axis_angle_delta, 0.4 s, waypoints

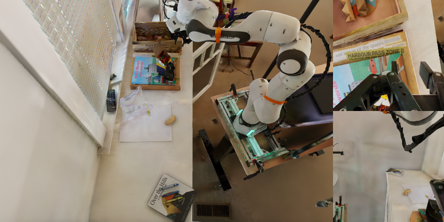R 330 -432 193, 1 -21 -98, -82 55 -13, 38. Camera 657 392 1080, -13 -44 -89, -96 29 0

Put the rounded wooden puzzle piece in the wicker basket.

position: 0.5 14.9 -1.9; rotation: 0.37 -0.18 -0.91 14.3; gripper: 3.7
